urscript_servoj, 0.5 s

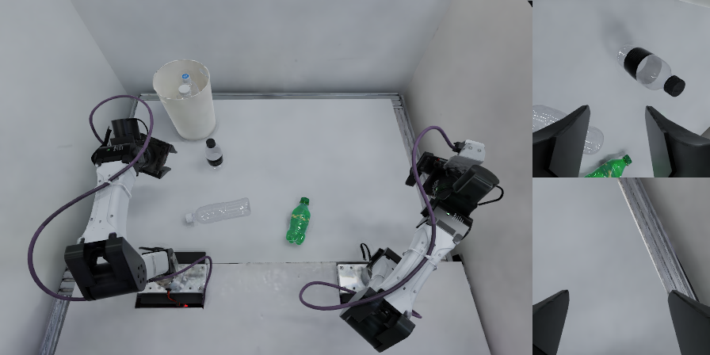R joints -43 40 44 -29 -24 -7, 232 -429 264, 88 -26 -39, -30 -95 -5, 88. L joints 10 70 62 -46 5 -60, 311 313 209, 57 1 -82, 77 -36 53, 52. Camera -160 18 956, 48 0 -88, 0 -100 0
servoj([-0.7517, 0.7031, 0.7639, -0.5008, -0.4260, -0.1242]) # right
rq_move(0) # right
servoj([0.1790, 1.2242, 1.0750, -0.8059, 0.0958, -1.0498]) # left
rq_move(105) # left

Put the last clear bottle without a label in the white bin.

servoj([0.2579, 1.1875, 0.9038, -1.0097, 0.1747, -1.2716]) # left
rq_move(106) # left
